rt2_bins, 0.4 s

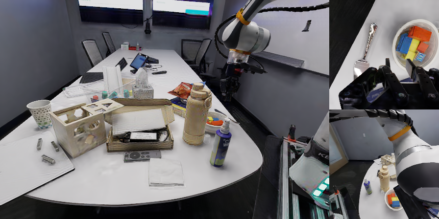R 362 -252 142, 0 22 -97, 40 89 21, 33. Camera 195 554 443, 50 -74 -45, -82 -57 5

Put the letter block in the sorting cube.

0 136 141 130 119 124 186 153
